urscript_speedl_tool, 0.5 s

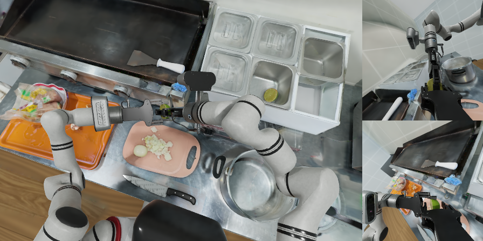R -49 613 270, -55 76 36, 84 46 29, 56. L -56 614 269, 97 18 16, 6 46 -88, 49. Camera 901, 0 93 36, 100 0 0

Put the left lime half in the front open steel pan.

speedl(in_tool([0.000, 0.000, 0.000, -0.01, 0.00, -0.01]), a=5) # right
rq_move(134) # right
speedl(in_tool([0.000, 0.000, 0.000, 0.00, 0.00, 0.00]), a=5) # left
rq_move(80) # left
